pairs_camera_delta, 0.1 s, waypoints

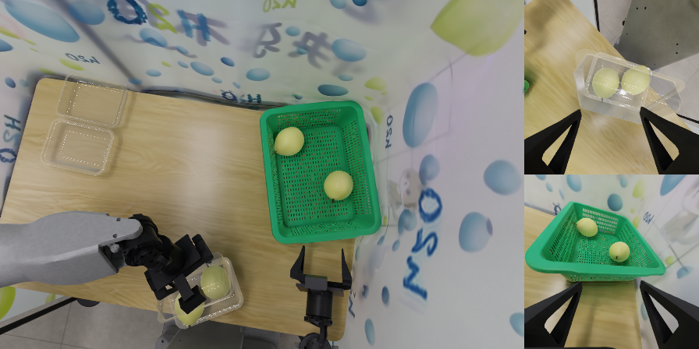R 146 189 717, 16 -86 48, 96 1 -29, 89. L -159 222 668, 22 53 82, -79 58 -16, 90. Camera 842, 0 -14 -99

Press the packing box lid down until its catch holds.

L: position x=+20 y=+40 z=+6 rotation rx=+1.7 ry=+1.6 rz=+4.4 grip=+1
